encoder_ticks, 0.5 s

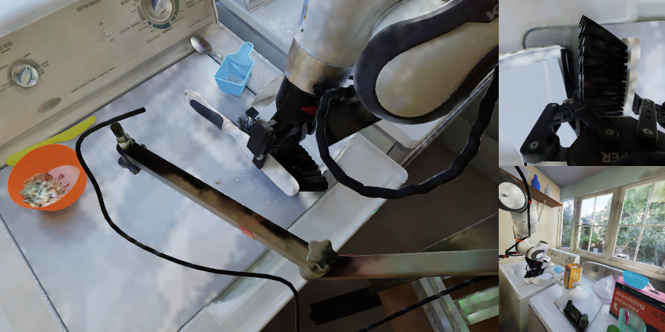R joints -5 25 53 -136 -4 159 27, 444 -313 34, 31 14 -94, 89 32 34, 72. Camera 566 -62 533, -13 -44 -89, -96 28 0
1989,2332,2647,495,2002,3861,2352,72

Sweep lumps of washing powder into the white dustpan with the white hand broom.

1990,2340,2644,502,1997,3861,2353,32
